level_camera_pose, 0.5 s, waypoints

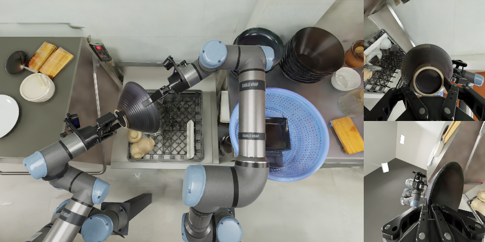R -140 642 263, -85 19 -49, -2 92 40, 6. L -245 695 219, 65 43 63, 36 -90 24, 84. Camera 1268, -1 96 29, 100 1 0
R465660316415519451498592540006 L439674305565543563536410524084

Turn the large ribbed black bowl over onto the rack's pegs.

R469650308442573463518556581000 L453677304557478579496403476044
